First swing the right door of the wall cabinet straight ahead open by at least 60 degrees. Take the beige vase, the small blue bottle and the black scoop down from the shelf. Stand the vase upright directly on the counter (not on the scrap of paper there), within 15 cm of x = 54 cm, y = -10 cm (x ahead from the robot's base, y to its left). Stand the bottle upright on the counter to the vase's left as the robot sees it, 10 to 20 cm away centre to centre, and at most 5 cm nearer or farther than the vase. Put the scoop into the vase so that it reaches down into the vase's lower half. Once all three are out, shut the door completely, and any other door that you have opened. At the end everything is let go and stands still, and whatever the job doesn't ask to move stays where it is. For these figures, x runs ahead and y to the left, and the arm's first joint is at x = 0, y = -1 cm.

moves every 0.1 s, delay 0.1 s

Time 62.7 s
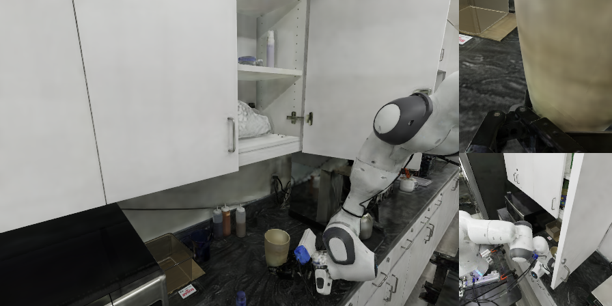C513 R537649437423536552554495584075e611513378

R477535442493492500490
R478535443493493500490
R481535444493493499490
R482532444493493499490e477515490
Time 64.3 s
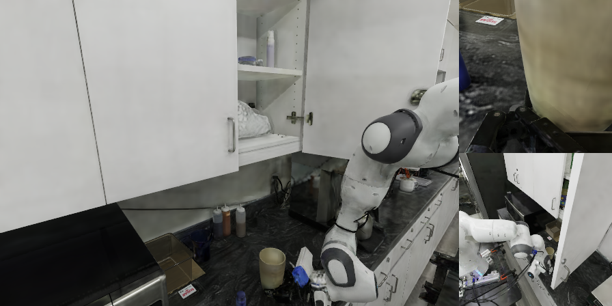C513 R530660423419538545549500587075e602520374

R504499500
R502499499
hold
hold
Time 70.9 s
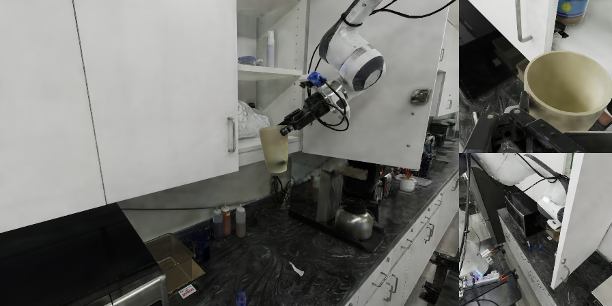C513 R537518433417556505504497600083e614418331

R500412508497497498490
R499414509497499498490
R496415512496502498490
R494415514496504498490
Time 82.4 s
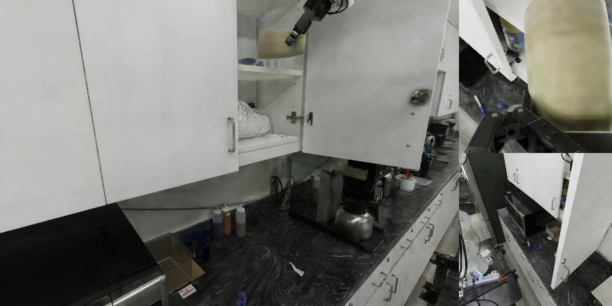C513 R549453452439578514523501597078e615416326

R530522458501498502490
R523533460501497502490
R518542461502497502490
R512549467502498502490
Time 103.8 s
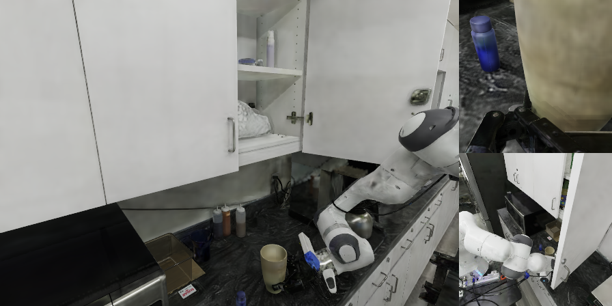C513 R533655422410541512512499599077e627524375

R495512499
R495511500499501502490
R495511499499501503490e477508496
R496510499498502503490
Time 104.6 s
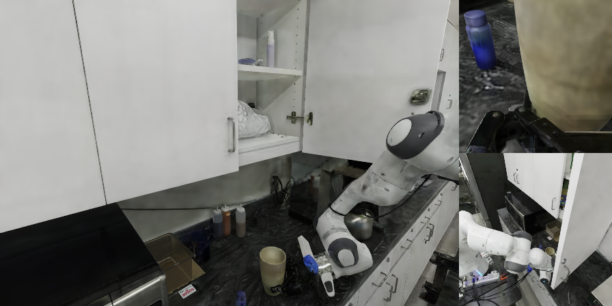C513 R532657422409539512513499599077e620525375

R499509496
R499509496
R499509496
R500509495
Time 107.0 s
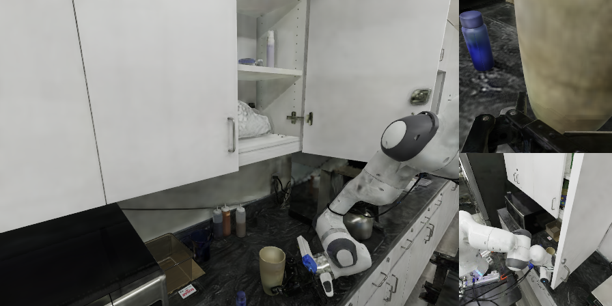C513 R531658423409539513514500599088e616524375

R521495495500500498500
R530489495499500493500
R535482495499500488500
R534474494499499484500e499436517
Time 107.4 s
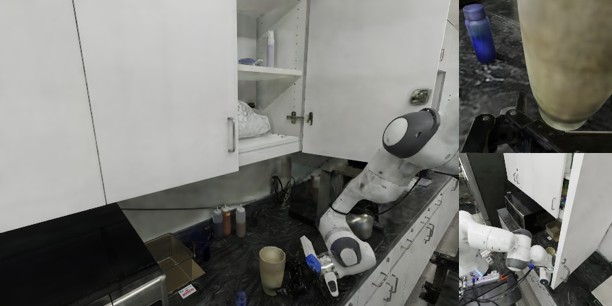C513 R536658422411543513515501599088e618520376

R531467492499498480500e491427515
R523450490500494481500
R515434488500490482500
R508420487500487486500
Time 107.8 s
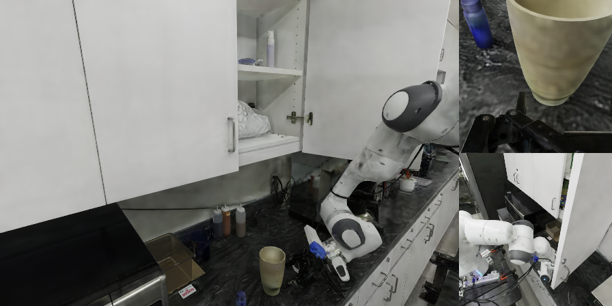C513 R545650423420558512515501599088e617504380

R505413487500486489500
R504411486499485490500
R503412485499485491500
R500414487499489491500
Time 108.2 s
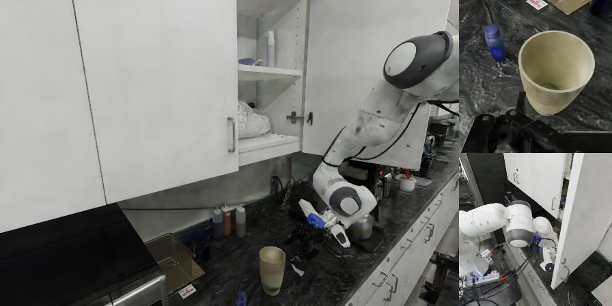C513 R546627424425566504505499600088e613479379

R495415490499492492500e481418466
R491417493499495492500e480425461
R487418496499497493500
R484418498499498494500
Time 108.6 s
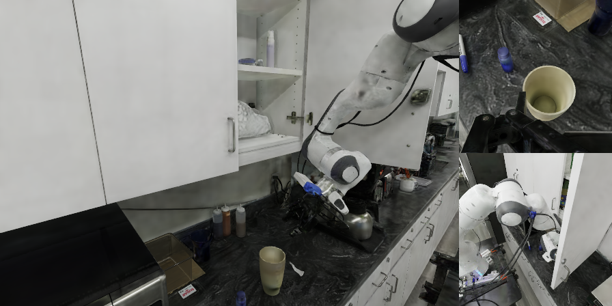C513 R544603425430572500500499600088e609456371

R484419500499499494500
R486420500499499495500
R488421501500499495500
R490421499500499497500
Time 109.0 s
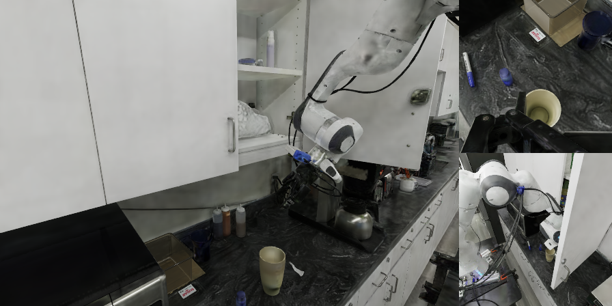C513 R539579428434575501502500600088e605440359

R491421498
R493420496499498501500
R495420496498498502500
R498420495498498504500
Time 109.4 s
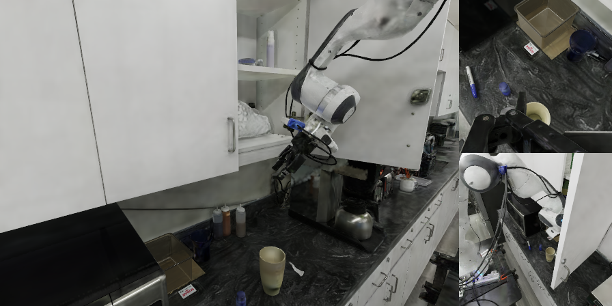C513 R536555431435576504504499600088e606428346

R499421494499498505500
R501421494499497506500
R502422493499497506500
R502422494499497506500
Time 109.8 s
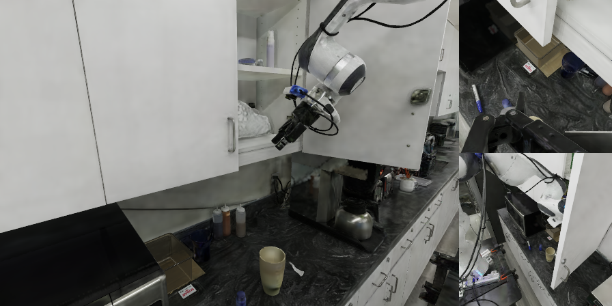C513 R535531433430572505506499600088e609421334

R503422496499497506500
R501422499499498506500
R499422503500498506500
R496422508500499505473
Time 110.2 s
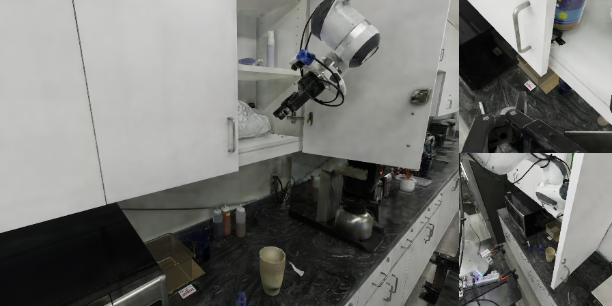C513 R535507432425566506508500600088e613416324

R494423511500499505473
R492424515500500505477
R490425518500500505487
R489427522500501504500
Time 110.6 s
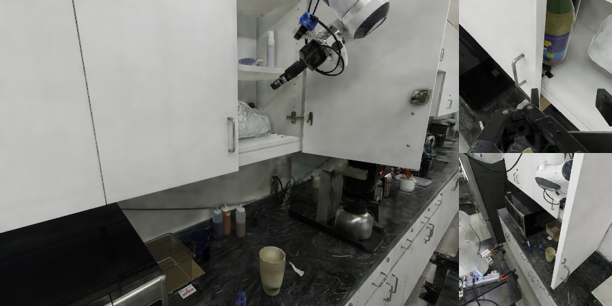C513 R533482435420560510511499599063e615414317

R487429525500501504500
R484431530500502503500
R481433533499502503500
R474452537499498502500
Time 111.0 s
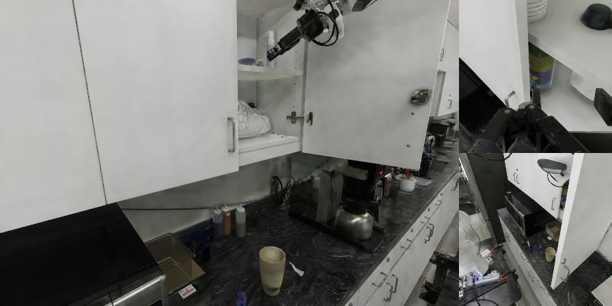C513 R530459441417554515517499599061e615414317

R467471541499494500500
R461487545499492499500
R468499539499492499500
R467505539499491499500
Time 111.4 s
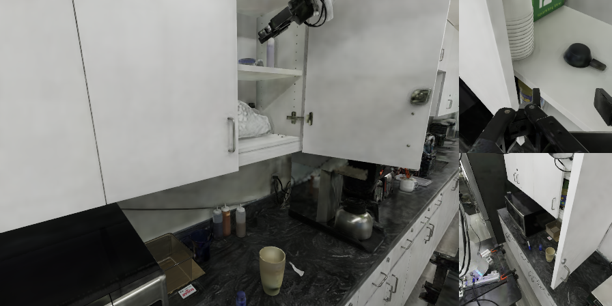C513 R523446449416552514516500599061e613416325

R468508537500490498500
R469507535500490498500
R471507532500491498500
R476507529500492499500
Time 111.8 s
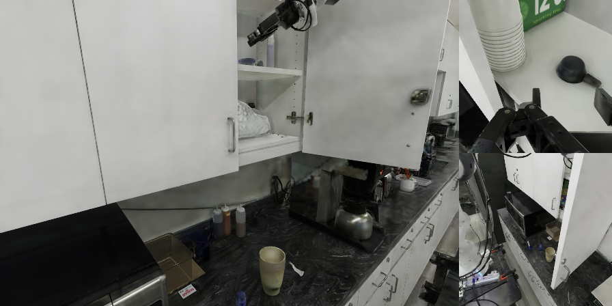C513 R516447456415552508510500600061e610422337

R480506526500493499500
R484506523500494499500e483531538
R487505520500494498500e485529533
R488506517501495498500
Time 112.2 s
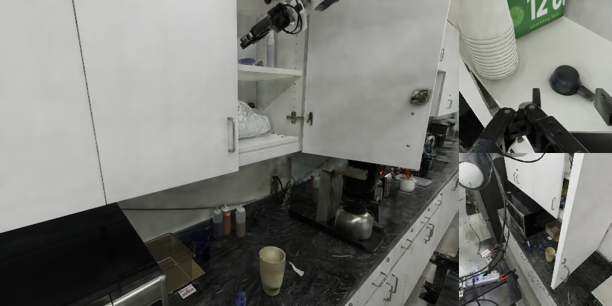C513 R511448461415552504505501600061e607428346

R488505515501495499500
R489507515500495499500
R491508515500495499500
R494509514500496498500
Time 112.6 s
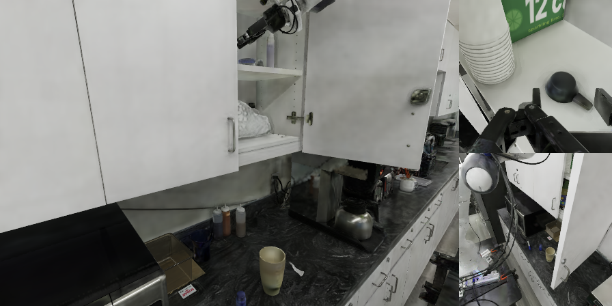C513 R507447463415552502503500600061e604432350

R496509512500497498500
R498509510501498498500
R500509508501498498500
R501509507501498497500
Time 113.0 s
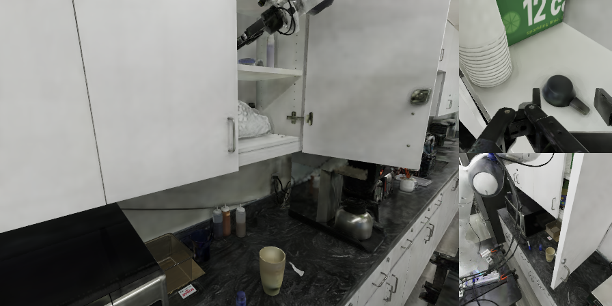C513 R506447465414551501501501600061e603435353

R501509507501498497500
R500506507
R500501506
R500497504
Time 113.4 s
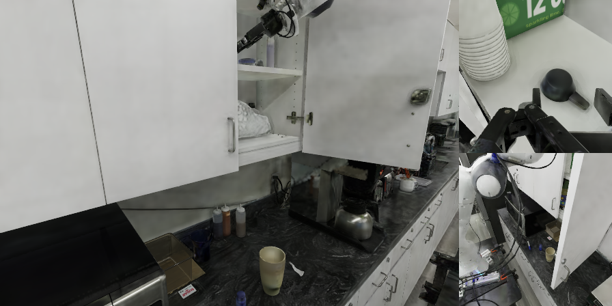C513 R506450466415553500500501600061e603436355

R500495501
R500495500
R500497499
hold
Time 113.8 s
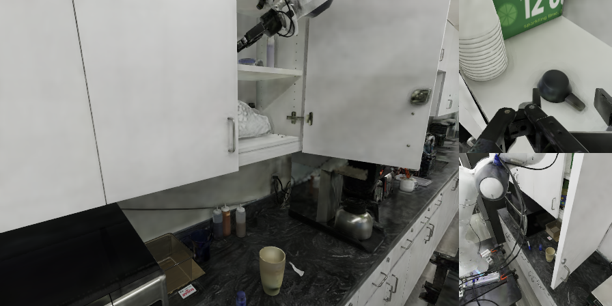C513 R506449467416553500500500600061e602438356

hold
R500502499
hold
hold
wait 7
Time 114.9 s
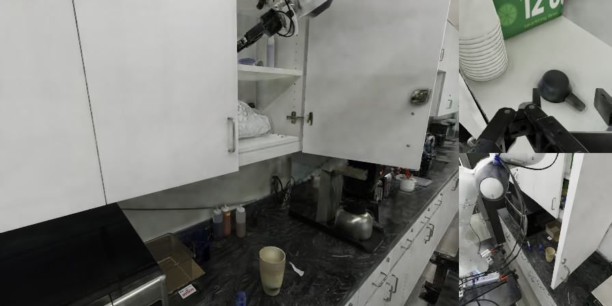C513 R506450467416554500500500600061e602438356

hold
R501498499
R501498499
R489503498
R477508497
R465514496
R457519497
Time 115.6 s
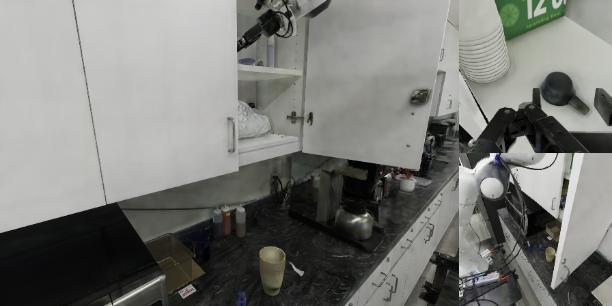C513 R503450466416554499499500600061e601438356

R461523501
R469524505
R480521509
R487517510
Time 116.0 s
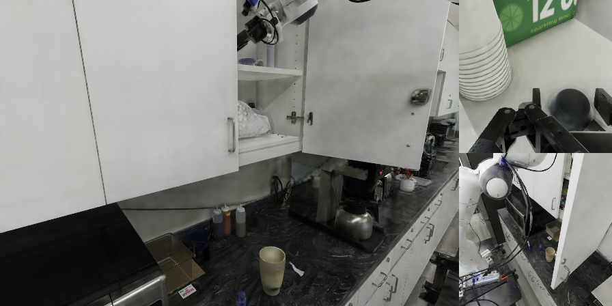C513 R492457463416554498498500600061e597440356

R492512510
R494508509
R495504508
R495503507
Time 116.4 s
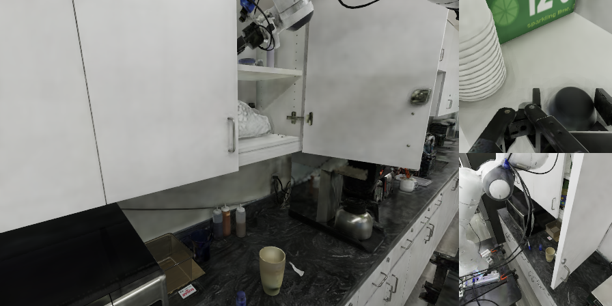C513 R490460464416554499499501600061e596442357

R496502507501501501460
R496502507501501501460
R496502507501501501460
R496502507501501501460
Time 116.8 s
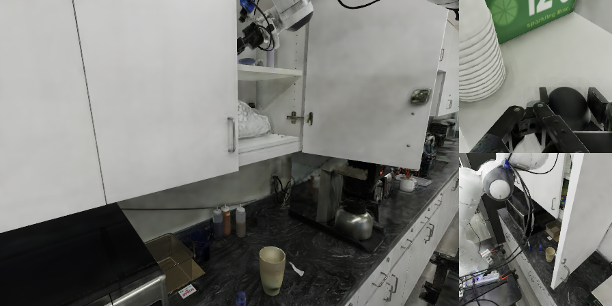C513 R490461464416554499499501600047e595442357

R496501506501500501460
R497502505501500501460
R498502504501500500460
R499502503
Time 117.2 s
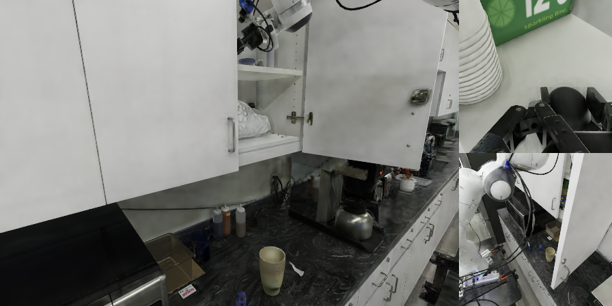C513 R489460465415553500500500600045e595442358

R500502502
R500502501
R500502500
R507498493500503500490
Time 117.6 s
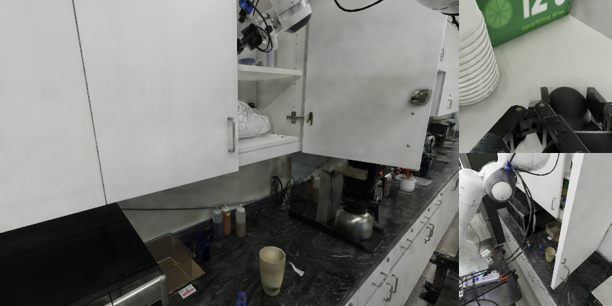C513 R489460466415553500500500600045e595443358

R513494486500506500490
R522494479499511500490
R531494471499514499490
R535495468498516500490
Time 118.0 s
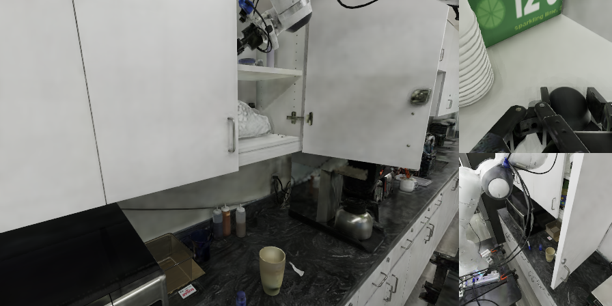C513 R490460467415553506507499600045e596439355

R536495467498518500490
R534497470498519500490
R532499473498519500490
R530500475497520501490
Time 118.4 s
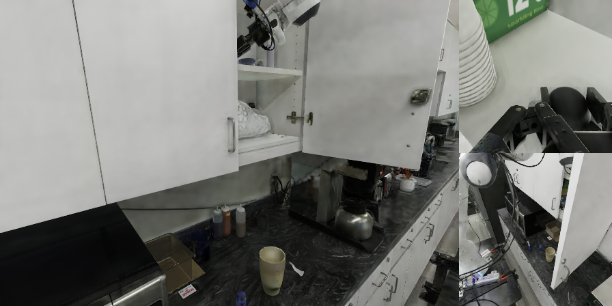C513 R496459464418553521523497597045e600428343

R529500478497520501490
R529500479496520501490
R528499480496520501490
R529499481497520501490
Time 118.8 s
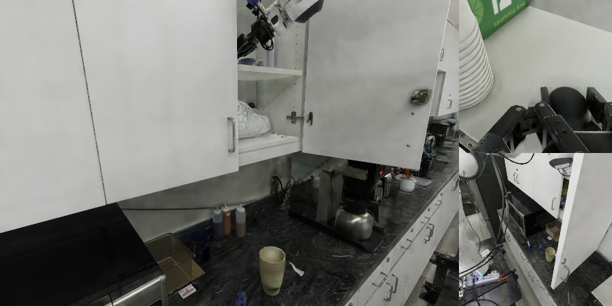C513 R500459462423553535540497592045e602422335

R528500482497519501490
R525500482497514500490
R525501483497514500490
R525501485498514500490
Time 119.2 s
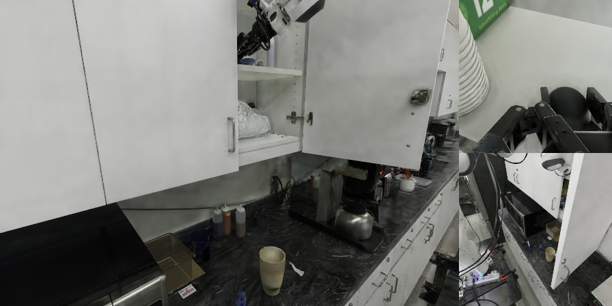C513 R503459461429552547554498584045e602420329

R523501486498512500490
R521502486498510501490
R520503487497508501490
R519502488498507501490
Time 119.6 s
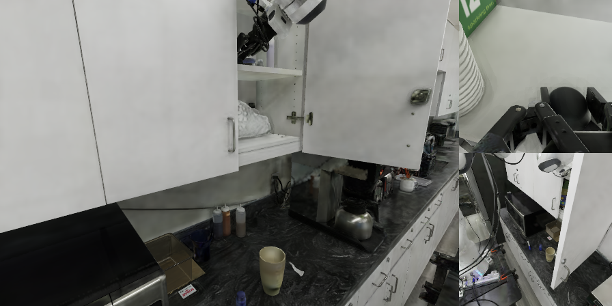C513 R505460460434552554562498578045e603418326

R518502489498505500490
R516502488498504500490
R516502488497503500490
R515502489497503500490
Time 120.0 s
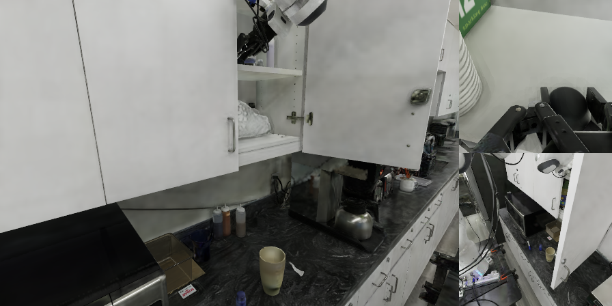C513 R506460460436552556565498576045e603418325

R515502489498503500490
R513502489
R509502491
R505502493
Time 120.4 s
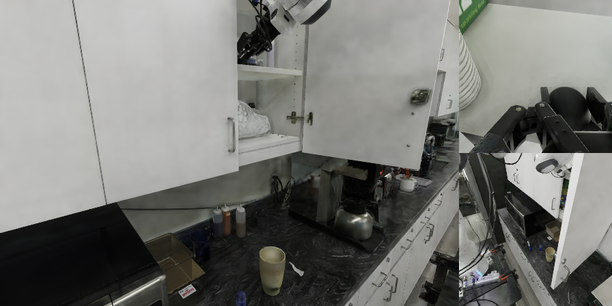C513 R509460458437553557567499575045e605417323

R502501497
hold
R498501503
R498501503
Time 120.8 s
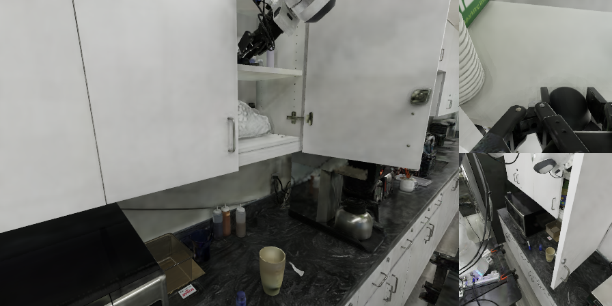C513 R510460456437553557567500574045e606416321

R498501503
R498501503
R498501503
R498501503
R498501503
R498501503
R499500502
R500500500
R500500500500499500521
R500500500500499500521
R500500500500499500522
